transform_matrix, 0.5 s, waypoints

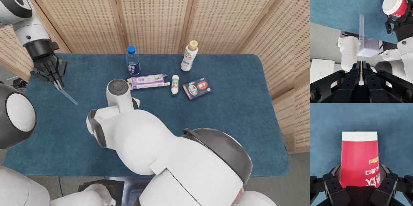R 406 204 34, 1 18 -98, -100 8 0, 70. L 416 382 306, -70 -40 -59, 49 -87 1, 3. Camera 151 5 864, 37 2 -93, 9 -100 1
right matrix: -0.078 -0.997 0.009 0.406 -0.981 0.079 0.179 0.204 -0.179 0.005 -0.984 0.034; gripper: 0.070
left matrix: 0.513 0.493 -0.703 0.416 0.285 -0.870 -0.402 0.382 -0.810 0.006 -0.587 0.306; gripper: 0.003

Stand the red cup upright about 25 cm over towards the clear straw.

right matrix: -0.074 -0.997 0.012 0.409 -0.980 0.075 0.183 0.218 -0.184 0.002 -0.983 0.030
left matrix: 0.513 0.488 -0.706 0.417 0.283 -0.873 -0.398 0.383 -0.810 0.004 -0.586 0.306; gripper: 0.000
